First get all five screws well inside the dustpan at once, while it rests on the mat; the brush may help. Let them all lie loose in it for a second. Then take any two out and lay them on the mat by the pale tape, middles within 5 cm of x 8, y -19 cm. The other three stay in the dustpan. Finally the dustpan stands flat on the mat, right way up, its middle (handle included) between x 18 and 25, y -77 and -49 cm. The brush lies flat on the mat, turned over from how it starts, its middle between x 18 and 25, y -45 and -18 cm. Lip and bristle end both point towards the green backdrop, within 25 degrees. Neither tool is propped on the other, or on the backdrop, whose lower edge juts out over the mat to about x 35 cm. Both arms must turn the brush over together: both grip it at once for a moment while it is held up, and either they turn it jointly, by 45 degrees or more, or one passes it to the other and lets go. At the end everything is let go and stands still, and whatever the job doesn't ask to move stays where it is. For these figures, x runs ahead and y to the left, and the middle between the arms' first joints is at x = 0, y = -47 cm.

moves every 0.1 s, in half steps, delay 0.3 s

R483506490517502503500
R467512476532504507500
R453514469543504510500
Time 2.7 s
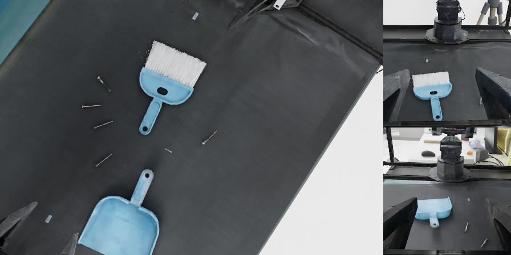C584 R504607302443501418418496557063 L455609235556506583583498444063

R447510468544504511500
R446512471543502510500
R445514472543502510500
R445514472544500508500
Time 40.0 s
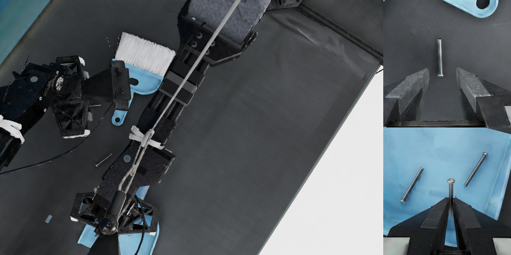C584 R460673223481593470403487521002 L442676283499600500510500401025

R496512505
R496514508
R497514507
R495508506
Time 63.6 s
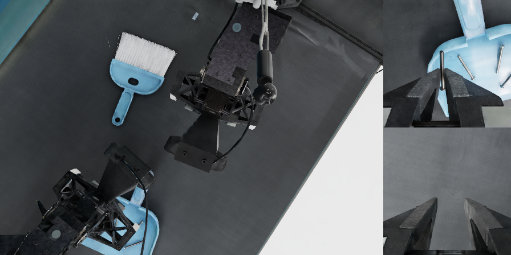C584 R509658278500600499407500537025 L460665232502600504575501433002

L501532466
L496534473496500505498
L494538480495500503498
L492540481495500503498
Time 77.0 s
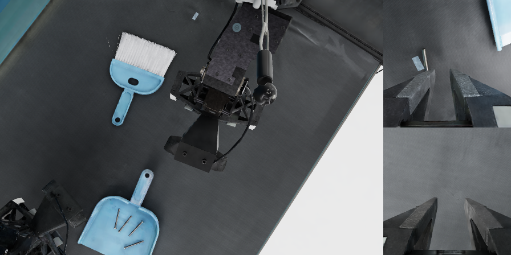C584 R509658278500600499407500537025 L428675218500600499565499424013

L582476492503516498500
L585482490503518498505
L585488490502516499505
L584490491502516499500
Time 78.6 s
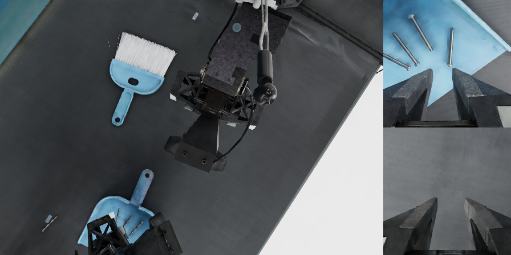C584 R509658278500600499407500537025 L464674210498600499539500408018

L526498502502504496500
L521494503502504496500
L517492503
L514492503
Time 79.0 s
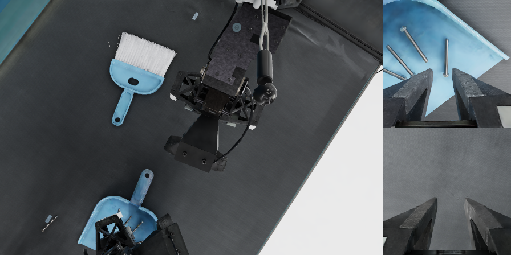C584 R509658278500600499407500537025 L467676210497600499535500406018

L514494503
L514494503
L511494502
L507494503
L506496501
hold
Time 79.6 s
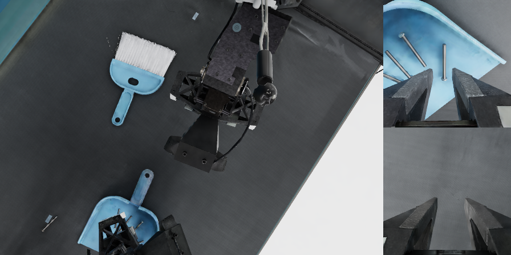C584 R509658278500600499407500537025 L468675210498600499534500406018

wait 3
L497504499
L494510499
L493510497500502500500
L487516492
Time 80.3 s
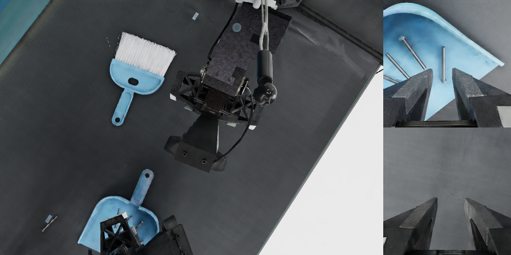C584 R509658278500600499407500537025 L469675210499600499534500406018

L483520490499504503500
L482518491
L484520491
L487524492
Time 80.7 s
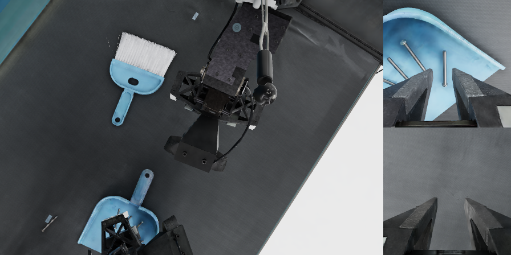C584 R509658278500600499407500537025 L469676211501600501533500406018

L487524492
L487522492
L487520492
L488522493
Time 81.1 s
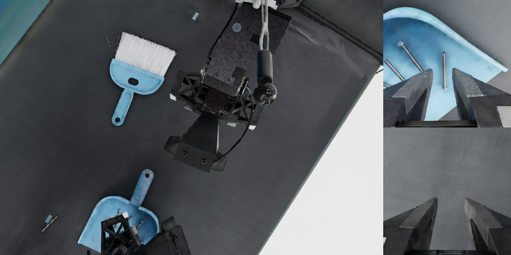C584 R509658278500600499407500537025 L469678210502600501533501405018

L487522492
L500500500500500500500
L500500500
L497500499
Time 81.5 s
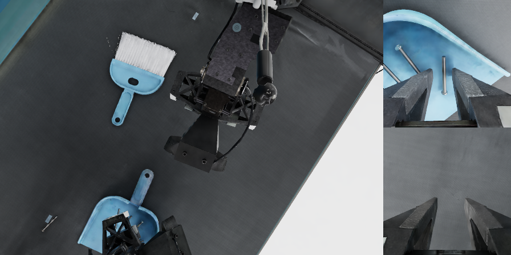C584 R509658278500600499407500537025 L469679210502600501533501405018

hold
L496502498500500500482
L496504498500500500482
L497502499500500500492
L494502499
L493504497
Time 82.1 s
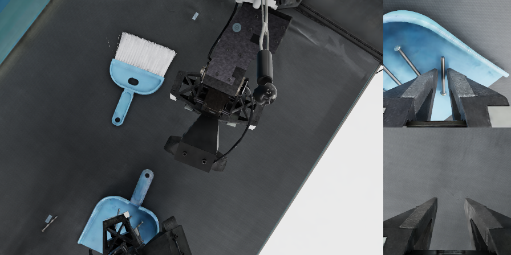C584 R509658278500600499407500537025 L469679210502600501533501405005

L493504497
L494486499
L494470499
L496446498
L501426502
L506442505
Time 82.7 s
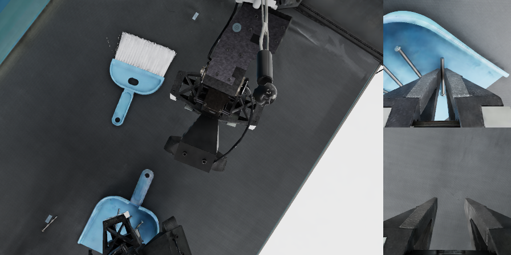C584 R509658278500600499407500537025 L469679210502600501532500405002

L505468507
L505488504
L506492505
L505492507
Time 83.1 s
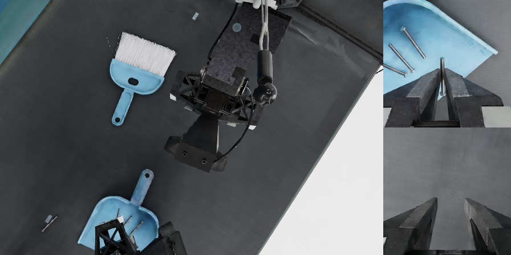C584 R509658278500600499407500537025 L468670209501600500532500405002

L506492505
L503494505
L502496503
hold
hold
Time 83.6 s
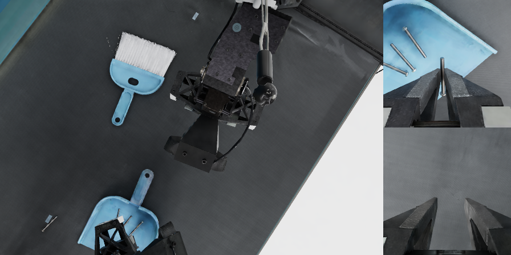C584 R509658278500600499407500537025 L469669210501600501532500405002

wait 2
R477502506 L474500508
R452506508 L448500516
R430510514 L424504520
R415510517 L414508520
R418508515 L416510516
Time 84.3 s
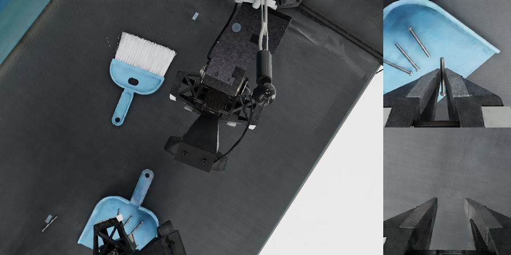C584 R508658279500600499407500536025 L467668211502600502532501405002

R420510514500502500511 L418512515
R419514512500502500511 L418514515
R418514515500502500506 L418514515
R416514516500502500509 L417518513
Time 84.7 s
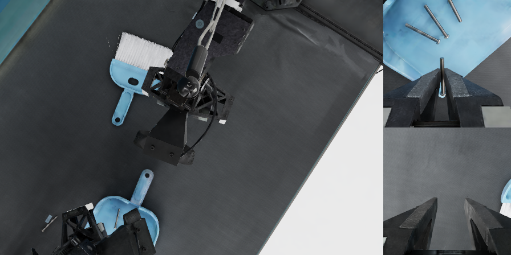C584 R495660281500600500407500536027 L454668216503600503532502405002

R418518518500502500509 L417520513
R420518518498502501505 L417522510
R424522516498502501505 L422526510
R430522514 L431528506
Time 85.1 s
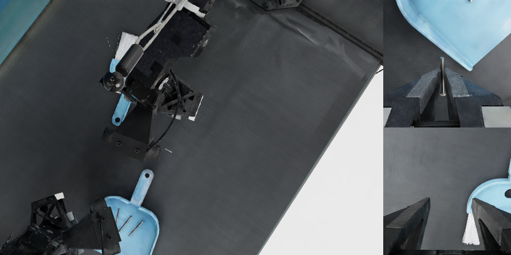C584 R482663283500600500407500536041 L440669221502600503532502405002

R440522512 L443528505
R451516509 L453530498494498502499
R464508508 L469526494494500502499
R472508505 L479528490493500500499
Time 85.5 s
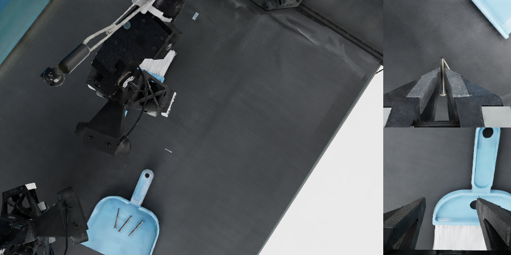C584 R471667286500600500407500536047 L427671225502600504532503405002

R476512504 L483530490493502500499
R477514506 L485530489493500500499
R480510506 L487528487493500500499
R480508506 L488528486493500500499
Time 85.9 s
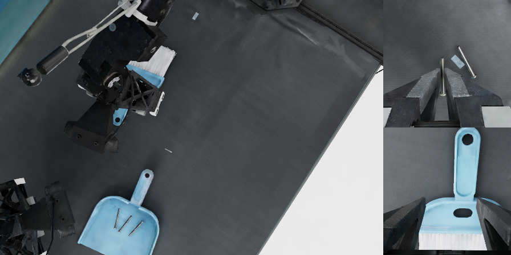C584 R466670286500600500407500536047 L422673227502600504532504405002

R480508506 L487528485491500501499
R479508505 L489528483491500501499
R482506505 L490524482493500500499
R485500506 L495520482493500500499
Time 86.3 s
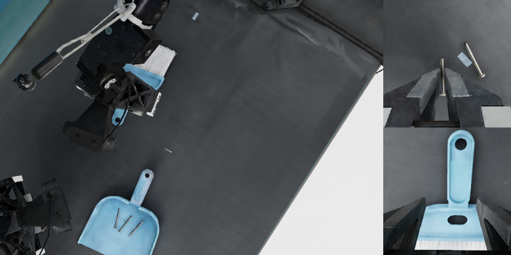C584 R464673287500600500407500536047 L420676228502600504532503405002

R489496505 L498516482493500500499
R491494504 L499516481493500500499
R489494502 L500514483493500500499
R491494504 L499514481493500500499
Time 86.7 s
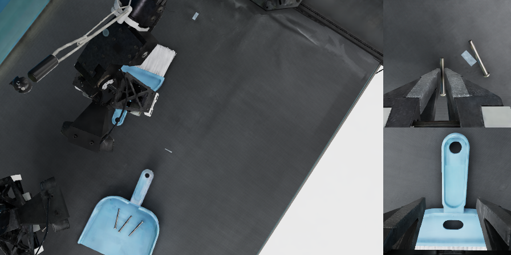C584 R463674287500600500407500536047 L418677228502600504532503405002

R492496503 L500510486
R495496503 L500506493
R496496501 L501504497
R499496498
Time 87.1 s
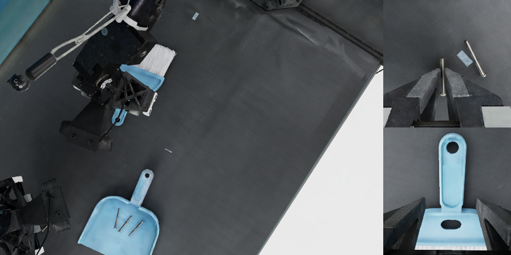C584 R462674287500600500407500536047 L418679227502600502532501405002

hold
hold
hold
R501504502 L500500500500500500514
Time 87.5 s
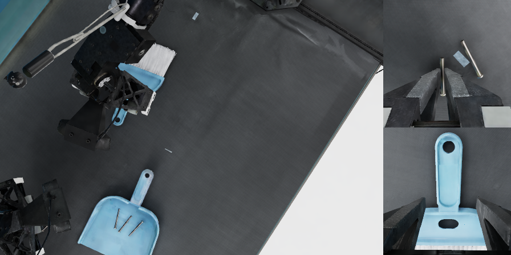C584 R462674288500600500407500536047 L418679226502600501532500405002

R504510502 L502500499500500500513
R506510501 L500498500500500500509
R509516506501502497496
R510520508
R512520507
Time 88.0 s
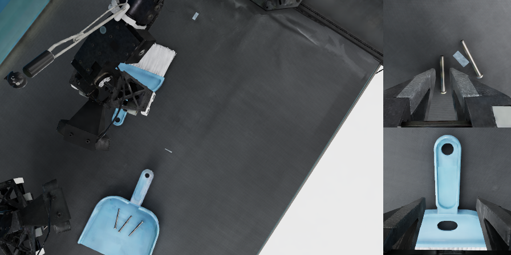C584 R461674287499600499407499536047 L418679226502600501532500405013

R510520508
R512524507
R512524507
R510526508
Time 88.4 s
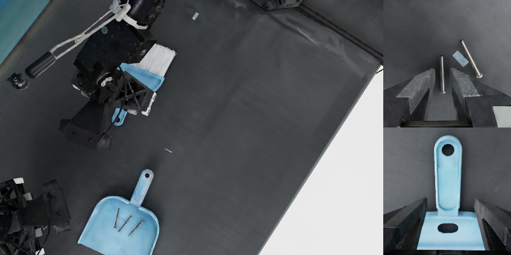C584 R461675287498600498407499537044 L418679226502600501532500405013

R510528508
R512530507
R509528506
R512530507
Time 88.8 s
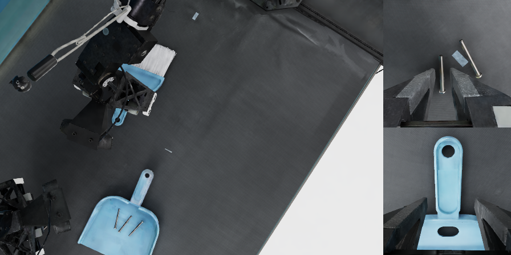C584 R462677287498600498407499537044 L418679226502600501532500405013

R512528507
R510530508
R512530507
R500500500500500500500
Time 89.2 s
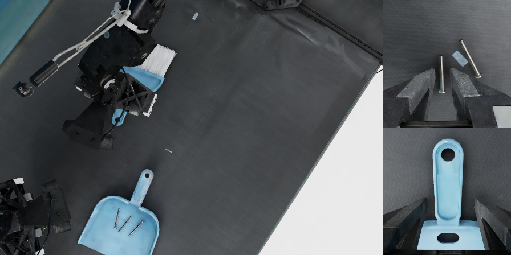C584 R462679287498600498407499537044 L418679226502600501532500405013

R500500500
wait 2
R500502500500500500460
R500502500500500500460
R501502502500500500470
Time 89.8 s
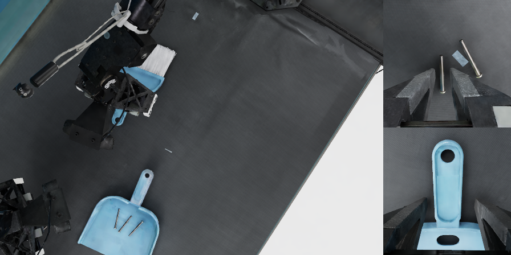C584 R461680287498600498407499537044 L418679226502600501532500405013

R500500500500500500477
R502502499500500500477
R501502502500500500477
R501492502
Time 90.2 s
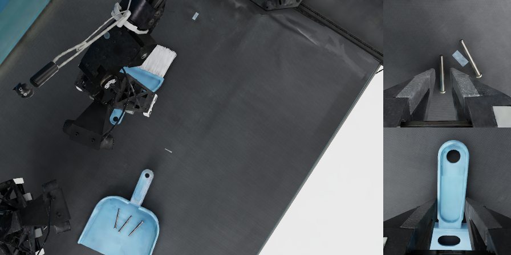C584 R461680287498600498407499537024 L418679226502600501532500405013

R501482502
R500474500
R500470500
R496464498
R495464496
R495464496
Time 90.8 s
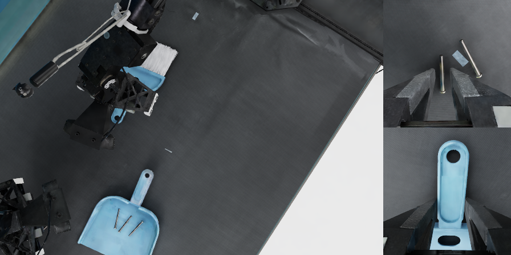C584 R462679288500600499407500537024 L418679226502600501532500405013

R495464496
R495468496
R497476495
R495482496
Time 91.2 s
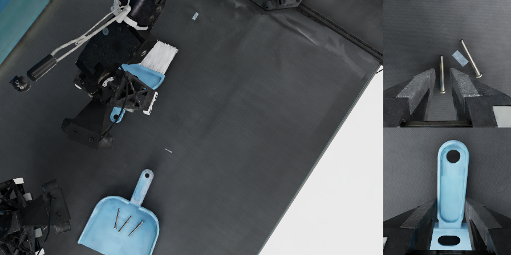C584 R462676288500600499407500537024 L418679226502600501532500405013

R495482496
R496482498
R496482498
R496486498
R497492499
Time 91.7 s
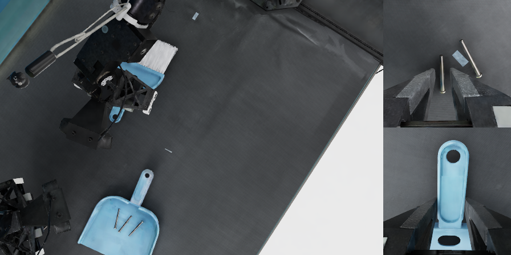C584 R462675288499600499407500537024 L418679226502600501532500405013

hold
hold
hold
hold
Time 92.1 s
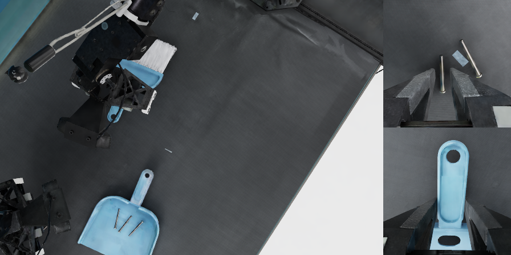C584 R462673288498600498407499537024 L418679226502600501532500405013

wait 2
R499474496495502511490 L504476502509504492500
R500448493490504524490 L508450504518508483500
R508430487485504535490 L517428503525508476500
R517430479484502537490 L526420502527508472500
R527428465485500539490 L537410504529510471509
R529428461487500541490 L542406505529510471509
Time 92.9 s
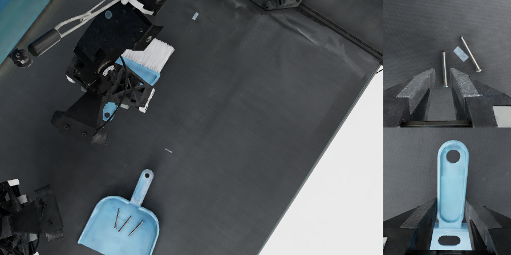C584 R460666288489599494409492540024 L419674227508599508528505404013

R531428457487500541490 L553400510529510468513
R531426453485500542490 L559394515529510468508
R532428447485498542490 L566390523530512470511
R532430444487498541490 L572386524530512470508
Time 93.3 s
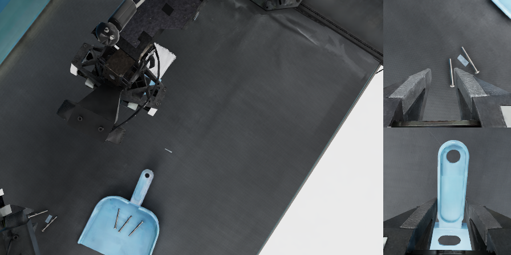C584 R462651282464592484415475546024 L425659227525594523523517404023

R533434441489498541490 L576384523530514470511
R532434440488498542490 L579382524532514469508
R532434437489498544490 L581382522532514469511
R530432438489500544490 L579382524532514469508
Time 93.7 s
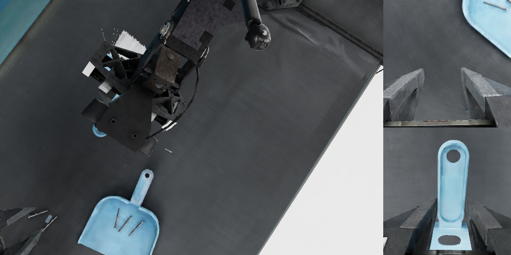C584 R466636274442578477425460552024 L435641230543583537522530407036

R528432438489500544490 L579386524532516469509
R525434437487500545490 L577392525532514469506
R518448442487500545490 L573404525531514467500
R515460441490500546490 L572412524531514467500
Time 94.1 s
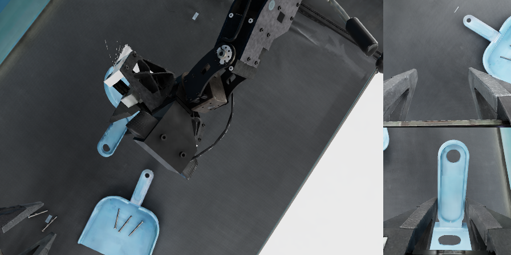C584 R471623265424559472438448559024 L448622232559566546520544412049

R509478450494502541490 L560432524526512470500
R508488458495502535490 L546452522519508475500
R508496466496500527490 L538466517515506480500
R507500471497498521490 L531474513510506483500
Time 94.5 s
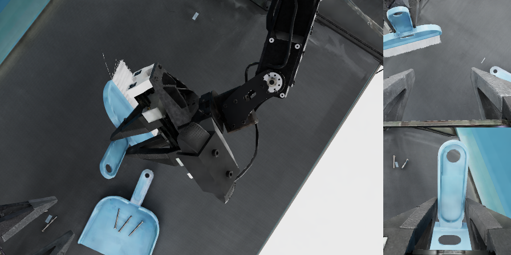C584 R473611257411534470455442567024 L459608236573545551521557420053

R504506473500498517490 L527486511505504487500
R503508476500500517490 L522494511502504489500
R503510476500500517490 L522498511502504489500
R505510475500498517490 L524500510502504489500
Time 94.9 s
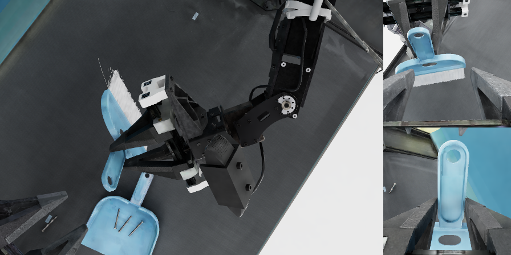C584 R473607254407519470465439571024 L465601238579531553524563426053

R503510476500498517490 L524500510500504490500
R503512479502498513490 L520502508500504493500
R506514481503498508490 L513500505
R507514486 L509504503
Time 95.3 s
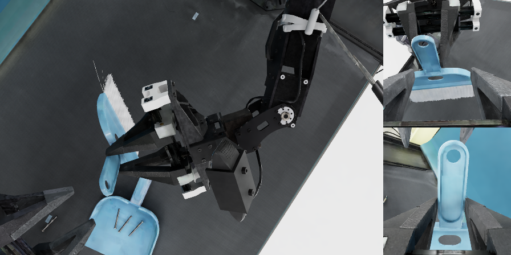C584 R472606252405510471471439574024 L468600239581525552526566429053

R509516484 L508502502
R509518484 L507504503
R509516484 L507504503
R508512487 L507502500
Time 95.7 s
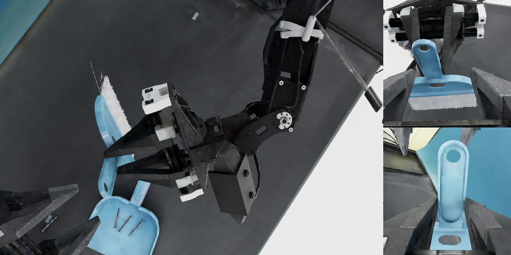C584 R471605252404507472474438574024 L469600240582523552526566430053

R505508494 L506500501
R502502496
hold
hold
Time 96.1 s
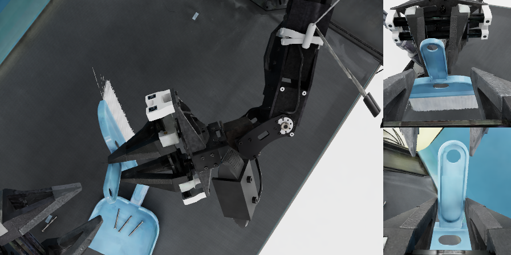C584 R473607250405506471473437573024 L469601240583523551526565429053

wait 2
L513502513497500499500
L526504524496500498500
L527504525
L523502523496500498493
L517498522496500498493
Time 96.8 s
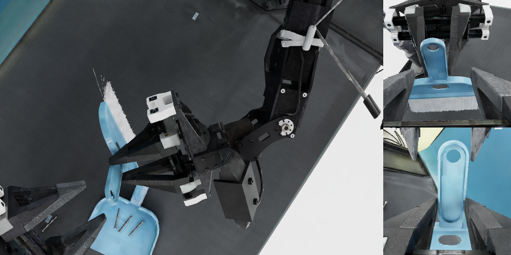C584 R473607250405506471473437573024 L471602241583524551526563427053

L517498518496500498495
L513498515
L512498514
L512496514499500498500
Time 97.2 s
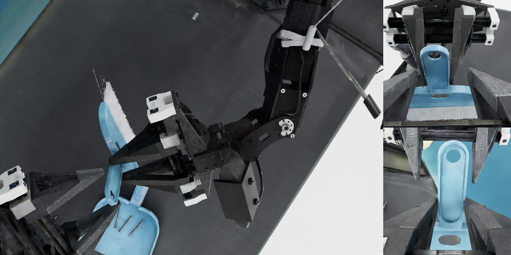C584 R473607250405506471473437573024 L475603245583525550527561425047

L511496512
L508494509
L507496507
L505492504502500499460
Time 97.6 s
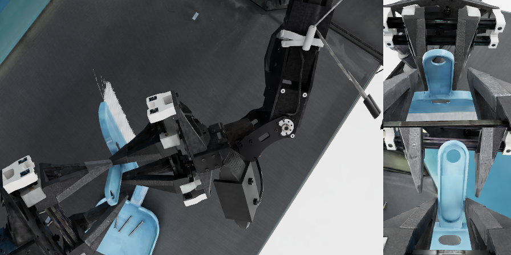C584 R473607250405506471473437573024 L477604247583525549527559424047

L503492501502500499460
R498498504 L502494499500502500466
R496500505 L503494498500502500468
R497498502 L502494499502502499468
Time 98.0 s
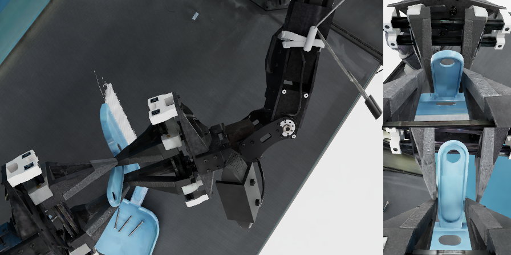C584 R473607249405506470473437573024 L478604249583525550528559424033

R497500502 L501496497502502499468
R498500504 L502498499
R498500504 L503496498
hold
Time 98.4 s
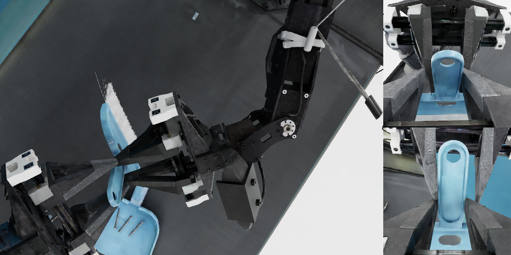C584 R473607249405506470473437573024 L478604249583525550528559424032

R497500502 L501496497
R497500502 L502496499
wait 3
R497500502500500500523
R497500502500500500523
R498500504500500500519
R496500508 L503506493499502503471
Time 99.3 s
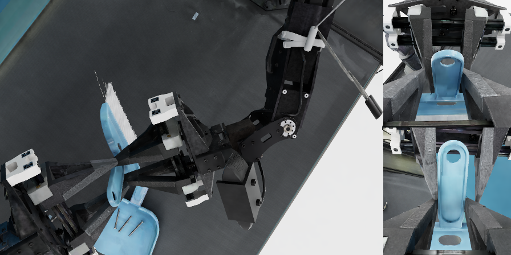C584 R473607249405506470473437573025 L478603249583524550528559424032

L494506502499498503477
R503498501 L493506505499496503477
R504496499 L493504505498496501477
R526498506499498491500 L479506502496498512490
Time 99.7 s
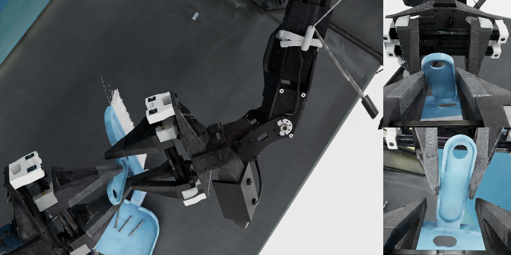C584 R472608250405507470473437572045 L479603248585524548527559424024

R545500516499494484500 L468512495494502523490
R563506522502490474500 L456514499498504536490
R572514524503486469500 L451520499498506543490
R569522530502486464500 L447532504498506547490
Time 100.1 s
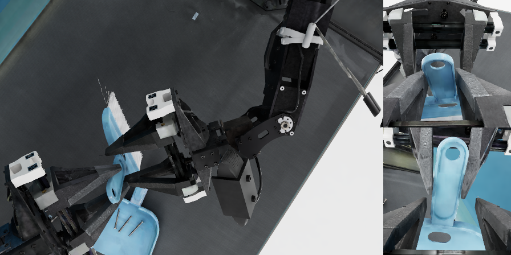C584 R473608251405509471472438573045 L477605248583529548524558422024

R565530535502486464500 L444540507498506547490
R559538537504486466500 L442550511497506546490
R554542536504486466500 L441560516494506545490
R537534523503490476500 L457544515495502532490
